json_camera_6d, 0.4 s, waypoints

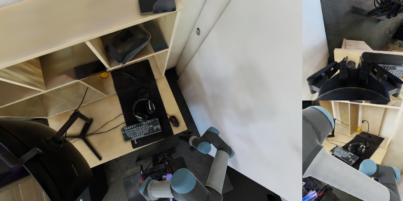R 275 300 1071, -29 -5 96, -86 45 -24, 41. Camera 1178, 0 -16 -99
{"arm": {"position": [0.275, 0.300, 1.071], "rotation": [0.421, 0.890, 0.172, -0.860, 0.453, -0.235], "gripper": 0.041}}

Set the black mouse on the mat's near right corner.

{"arm": {"position": [0.231, 0.200, 1.056], "rotation": [0.591, 0.806, -0.042, -0.805, 0.586, -0.096], "gripper": 0.085}}
